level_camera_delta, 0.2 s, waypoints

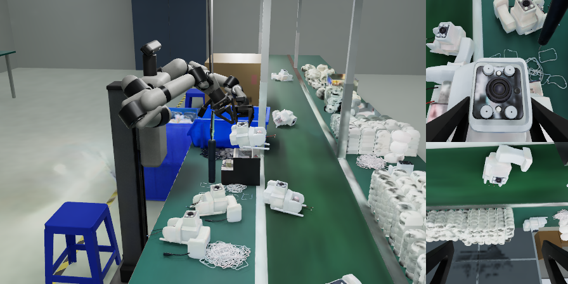R 80 471 1578, 58 81 -6, 14 -2 99, 89. L 141 584 1830, -4 70 -71, -98 12 17, 53. Camera 870, 0 34 94, 100 0 0

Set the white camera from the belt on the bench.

L469501518500511501482
